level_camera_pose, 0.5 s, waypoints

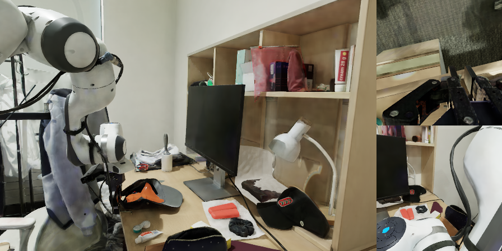R -271 459 839, 5 100 1, -13 0 99, 16. Camera 472, 0 14 99, 100 -2 0
R432615460505600501487500599016

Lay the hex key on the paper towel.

R432614459505600500486500599000
